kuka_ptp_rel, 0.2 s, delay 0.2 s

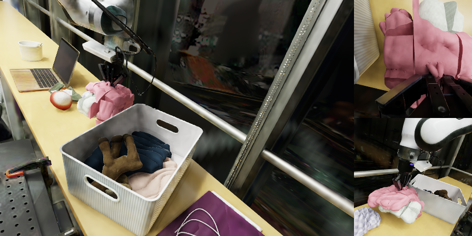R joints 20 40 11 -84 -6 122 8, 623 346 177, -4 3 -100, -38 92 4, 12. Camera 302 -410 540, 61 63 -48, 78 -59 22

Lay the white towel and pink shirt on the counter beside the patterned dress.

PTP_REL {A1 0.13, A2 3.12, A3 -0.15, A4 2.73, A5 -0.10, A6 0.11, A7 -0.43}
GRIP(0.0)
